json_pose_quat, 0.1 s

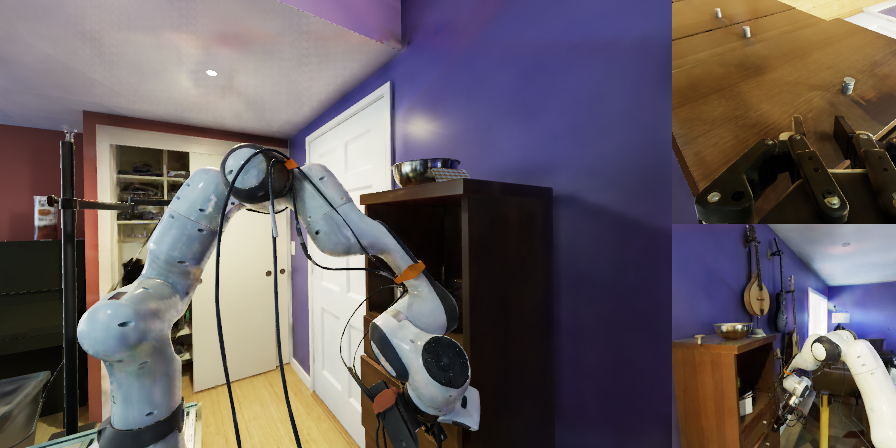R 543 -148 57, 38 58 -72, -5 79 61, 31. Camera 93 -622 511, 45 89 0, 89 -45 -1
{"arm": {"position": [0.543, -0.148, 0.057], "rotation": [0.190, 0.037, 0.928, 0.318], "gripper": 0.031}}

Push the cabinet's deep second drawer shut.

{"arm": {"position": [0.567, -0.148, 0.047], "rotation": [0.187, 0.047, 0.927, 0.323], "gripper": 0.030}}
